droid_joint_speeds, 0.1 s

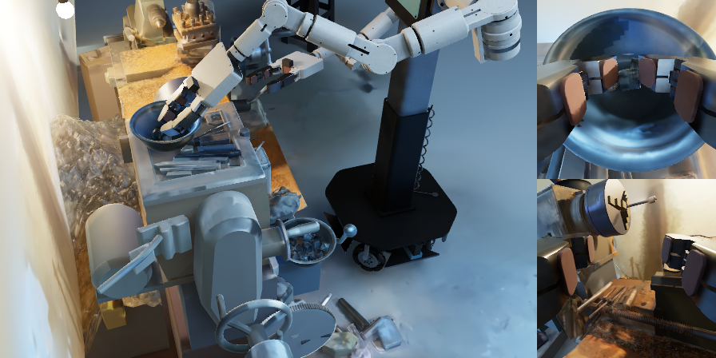R joints 77 -104 82 71 -40 33 -150, 553 -168 886, 90 43 3, 43 -88 -21, 101. L joints -160 -96 118 -46 -8 69 -25, 979 327 1142, 73 -3 -69, -4 -100 -1, 27. Torso joints 352. Base. Head 0 35. Camera 1123 1800 2258, -22 -71 -67, -96 29 0

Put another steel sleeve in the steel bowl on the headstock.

[0.00, 0.00, 0.00, 0.00, 0.00, 0.00, 0.00, 0.00, -0.02, 0.01, 0.00, 0.00, -0.05, 0.02, -0.01, 0.37, 0.000, 0.000, 0.000, 0.00, 0.00, 0.00]
